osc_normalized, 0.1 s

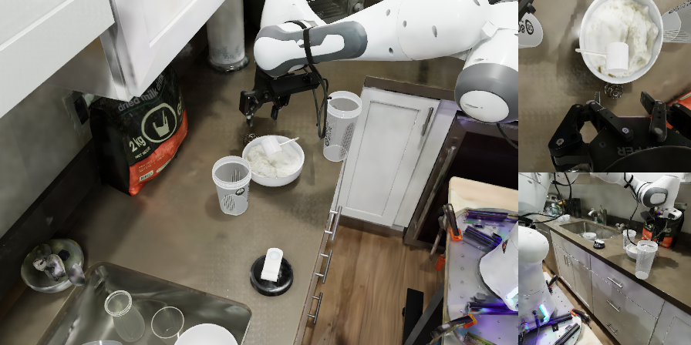R 686 -138 121, 13 9 -99, 62 77 15, 74. Camera 402 688 836, 23 -65 -72, -94 -33 0

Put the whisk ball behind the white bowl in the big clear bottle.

[0.014, -0.008, -0.022, 0.002, -0.002, -0.013, -0.67]
